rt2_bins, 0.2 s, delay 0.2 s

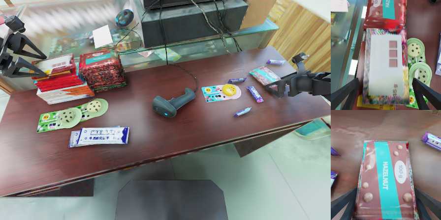R 615 -423 19, 63 31 -71, 45 -89 0, 86. L 581 423 154, 20 -54 -82, -93 -36 1, 83. Base. Camera 218 28 483, 51 0 -86, 0 -100 0

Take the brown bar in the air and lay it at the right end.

0 128 128 128 128 128 128 1 128 128 128 128 128 128 57 128 128 128
